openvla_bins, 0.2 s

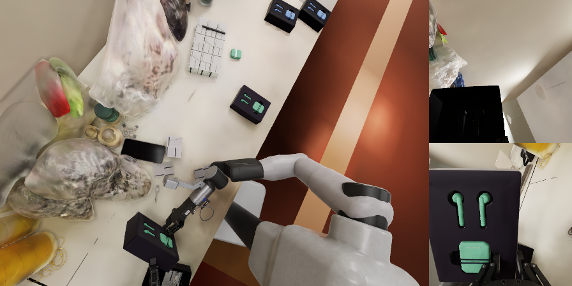R -172 308 600, -69 71 -14, -37 -19 91, 24. L -175 332 488, 4 -98 -19, 37 19 -91, 2. Camera 782, 20 -12 -97

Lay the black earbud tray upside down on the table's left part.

128 128 129 128 129 128 132 128 128 127 129 128 129 0
